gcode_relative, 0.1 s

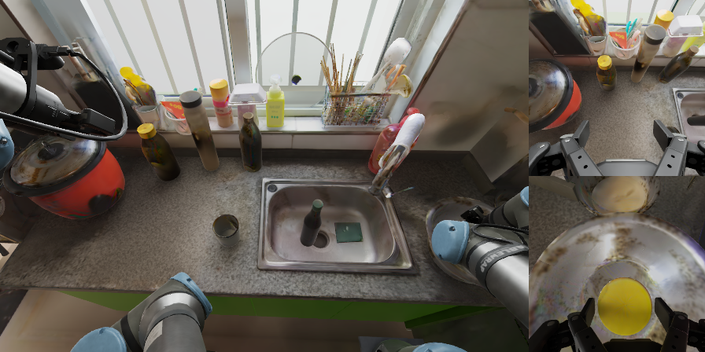R 307 -582 106, 15 -33 -93, -91 -42 0, 84. L 381 375 414, 49 -1 -87, 1 -100 2, 88. Camera 21 -3 747, 61 4 -79, 4 -100 -2

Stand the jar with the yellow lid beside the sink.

T1 G91 G1 X0.4 Y-1.0 Z-2.2 A0.0 B0.0 C0.0 S83.6
